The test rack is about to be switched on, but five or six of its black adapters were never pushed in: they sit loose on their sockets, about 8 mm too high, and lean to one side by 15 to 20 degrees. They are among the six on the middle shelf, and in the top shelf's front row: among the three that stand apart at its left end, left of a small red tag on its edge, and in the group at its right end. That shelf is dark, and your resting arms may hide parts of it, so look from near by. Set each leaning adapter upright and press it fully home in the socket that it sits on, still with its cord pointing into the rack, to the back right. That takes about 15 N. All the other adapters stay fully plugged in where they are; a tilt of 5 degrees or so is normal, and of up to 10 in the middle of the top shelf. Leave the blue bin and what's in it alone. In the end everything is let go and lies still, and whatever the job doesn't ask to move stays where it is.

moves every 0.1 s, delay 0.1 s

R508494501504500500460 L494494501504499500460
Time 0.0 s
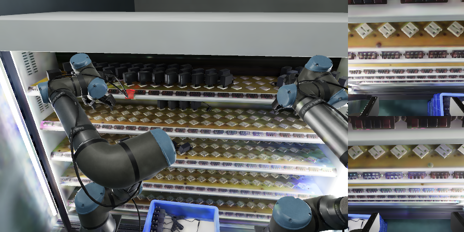C528 R632616474503588548600501493088 L411619490504589546600500491088

R517489502508500500460 L488489503507497501460
R534478504516500499460 L476477506515494501460
R544471506521500499460 L469471508519493502460
R554463507526501498460 L461462509524491502460
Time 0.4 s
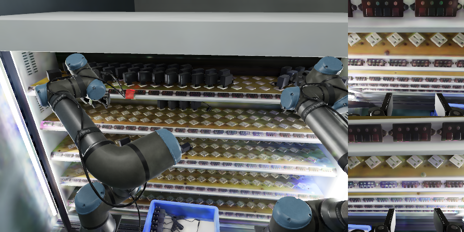C528 R640611475503580559600501493048 L405614492501582557600501496052

R557461507527501498460 L459460509525491502460
R559460507528501498473 L456458509527490502464
R559461507528500499488 L456458509527490503480
R555464506526500499500 L460461509525490503493
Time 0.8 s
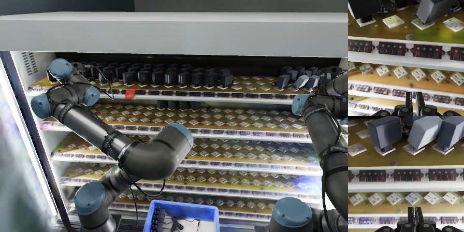C528 R661596477506555583600500492002 L390599496492560580600502508005

R552466506524500498500 L464464508523491502500
R539475505518500499500 L474475506516494501500
R528482503513500499500 L482483504511496500500
R512491501506500500500 L492493502504498500500
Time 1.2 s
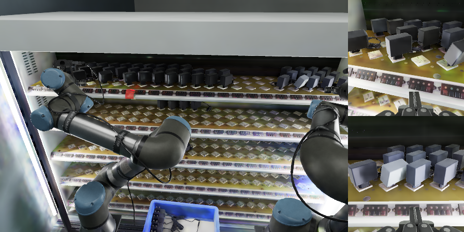C528 R678585479507529595600500493000 L378587499482537591598501519000

R505496500 L496497500
hold
hold
hold
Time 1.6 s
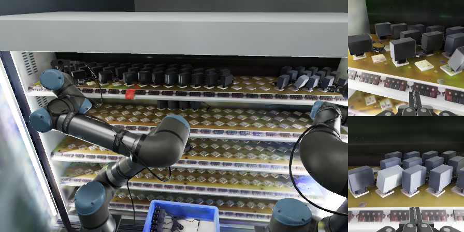C528 R680584479507526596600500492000 L376586499481535592598500520000

hold
R498499506 L494499506501500500500
R497498512501500500500 L487498511502500500500
R493496524503500500500 L471496525504501501500
R491496530504500500500 L460495534506501501500
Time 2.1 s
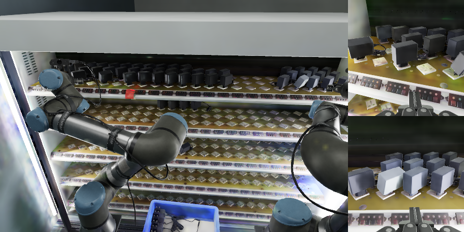C528 R679583482507525597600500492000 L373585502481533593598500520000

R487495540505500500500 L449493544507501501500
R486494545505500499500 L446492546507500501500
R484493550506500499500 L443492549507500501500
R484493550506500500500 L444492549508500502500
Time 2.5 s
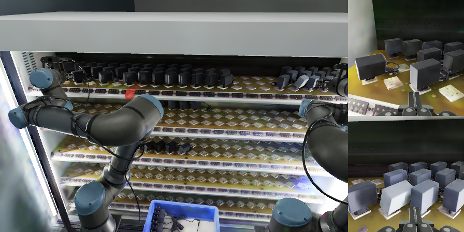C528 R676581494507520598600500492000 L358583516481525595598500519000

R485494548506500500500 L444492548508501502500
R486494546505500500500 L444491548508501502500
R488496538504500500500 L448492544507501501500
R490497531503500500500 L453494541506500501500
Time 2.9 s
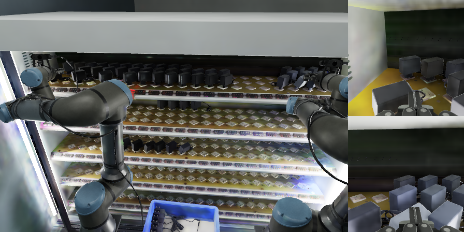C528 R670578514507512599600500493000 L336579536482514597598501518000

R494503519 L468501528504500500500
R496506512502500500500 L479506519
R498510505 L492510507
R498511503 L496510504
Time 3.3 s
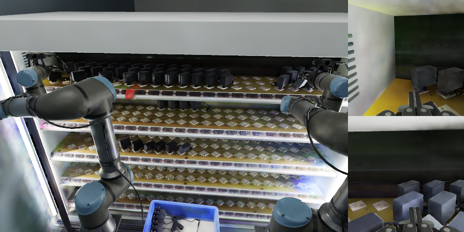C528 R668579521507509599600500493000 L325579546482509598598500518000

R497508504 L497508504
R494506507 L494506507
R492506510 L491505509
R492506511 L491505509
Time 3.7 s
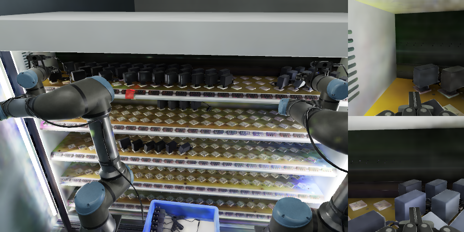C528 R667580522507508599600500492000 L324580548482509598598500518000

R493505510 L491505509
R493503508 L492504509
R496505505 L495505505
R498508503 L498508503
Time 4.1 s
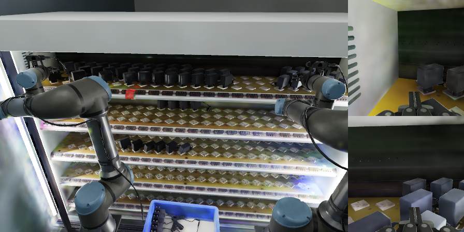C528 R664582525507508599600500493000 L320582551482509598598500518000

R500508501 L500506500
R500508501 L499506501
R500508502 L499506501
R500508502 L499505501
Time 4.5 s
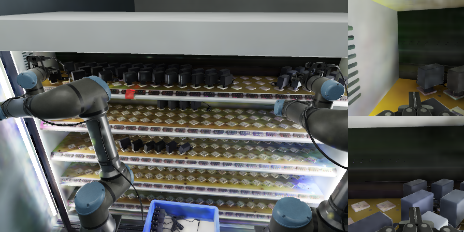C528 R664582525507507599600500493000 L320582551482508598598501518000

R500508502 L499505501
R500508502 L499505501
R500508502 L499505501
R500508502 L499505501
R500500501 L499496500
R500493501 L499487500
R501488497498500500540 L508484499
R501485493500500500540 L516486497
R504490482500500500540 L535494496
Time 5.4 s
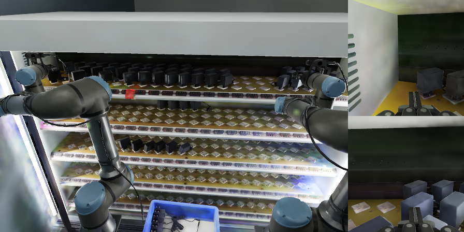C528 R664579525507509599600500493009 L322578551482509598598500518000

R506495475500500500540 L548499495
R509499461499500500540 L564501494
R510500453499500499540 L569500492
R512499445499500500532 L574499492
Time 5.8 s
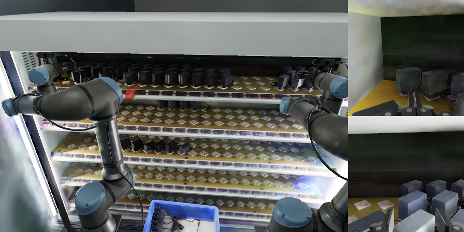C528 R666577515507509599600500493062 L340577549482509598598500518000

R513499445499500500519 L573499492
R512499450499500500505 L573500493
R510500456 L573500492
R507501468 L573500492
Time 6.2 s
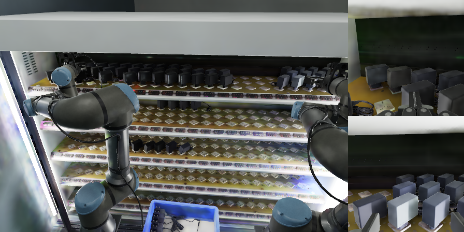C528 R670577495507510599600500493088 L367577545482509598598500518000

R506501476 L573500492
R503501489 L565501494
R501500495 L559501494
L538505496
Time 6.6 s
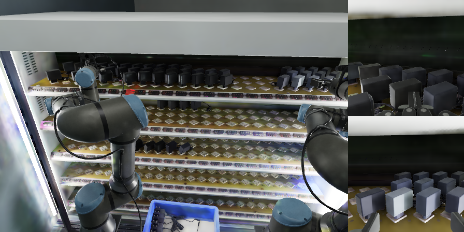C528 R671577487507510599600500493088 L392577542482509598598500518000

L524509498
L508511500
L503511501
L497508504
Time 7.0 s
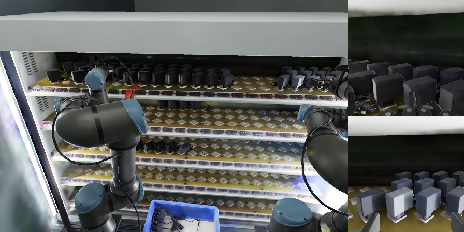C528 R671577487507511599600500493088 L400579541482509598598500518000

L494506507
L492505509
L491505509
L492505509
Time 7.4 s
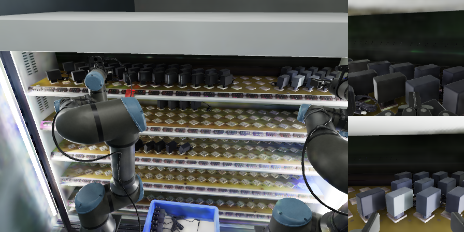C528 R671577487507511599600500493088 L399580543482509598598500518000

L493503508
L495504505
L497507503
L499506501
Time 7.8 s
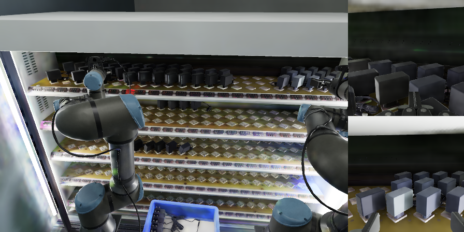C528 R671577487507511599600500493088 L397582545482509598598500518000

L499506501
L499506501
L499506501
L499506501
L499506501
L499506501
L499506501
L499496500
L500487499
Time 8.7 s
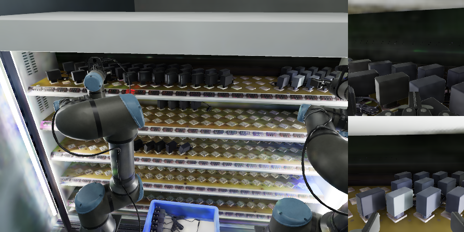C528 R671577487507511599600500493088 L396582545482508598598500518000

L504484492
L509487484
L519494467
L527498454
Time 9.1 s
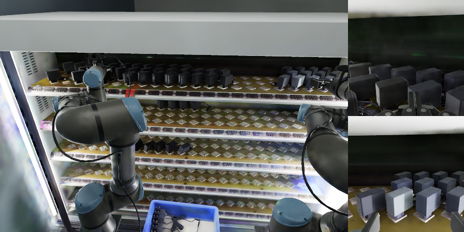C528 R671577487507511599600500493088 L398577541482509598598500518000

L534499441498500500500
L536499438
L537505442
L536512449499500500500
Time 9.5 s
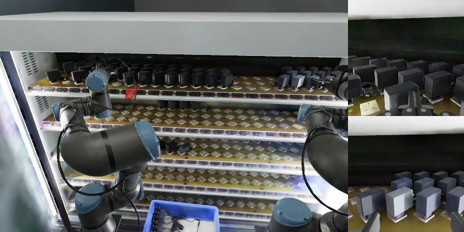C528 R671577487507511599600500493088 L410576520482511598598500518000

L534528464498501499500
L533540475
L533556488
L533562494499501500500
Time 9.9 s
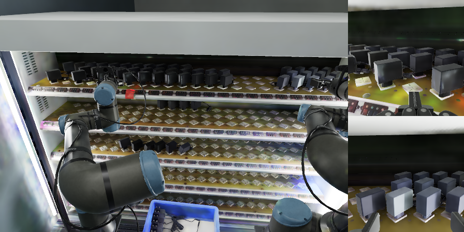C528 R671577487507511599600500493088 L422587507483512598598500517000

L533569498
L533569498
L533569497499501500500
L533569498
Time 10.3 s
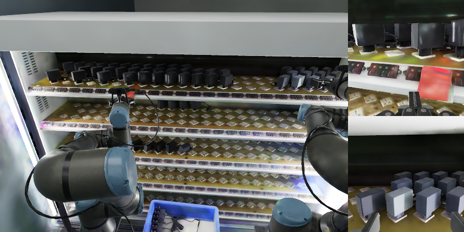C528 R671577487507511599600500493088 L434611506484513598599500517000

L533569498498502500500
L533570498
L533569497
L533570497499501500500
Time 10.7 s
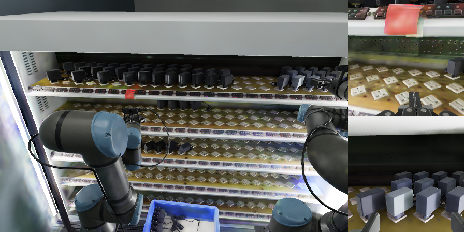C528 R671577487507511599600500493088 L447636505485514598599500515000

L533569497
L532569497498502500500
L533569497
L533569497
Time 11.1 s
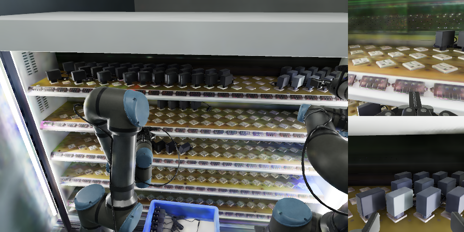C528 R671577487507511599600500493088 L459661503487516598599501513000

L531565498499501499500
L529561498
L522546498
L517535498
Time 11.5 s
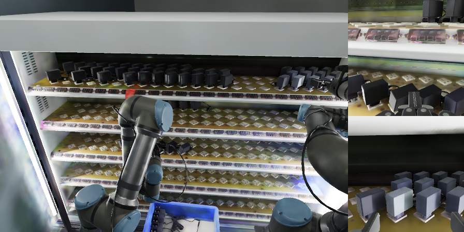C528 R671577487507511599600500493088 L470685502488517598599500512000

L507516499
L503507499
hold
hold
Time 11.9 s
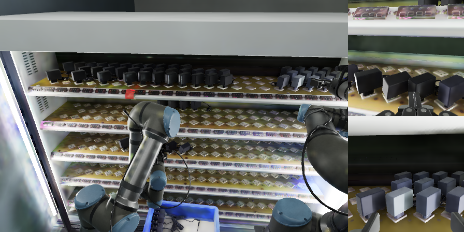C528 R671577487507511599600500493088 L473691502488517598599500512000

L510501507500501500500
L520502514501501500500
L540503529502502500500
L552504537503502501500
L563505545504503501500
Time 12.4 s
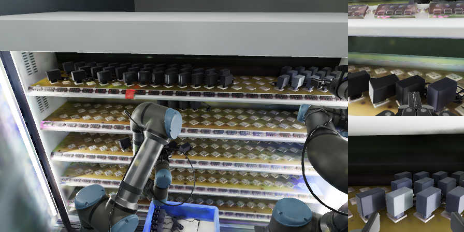C528 R671577487507511599600500493088 L482691509490515598599500510000

L564506545504502501500
L562506544503502500500
L558506541503502501500
L540509529
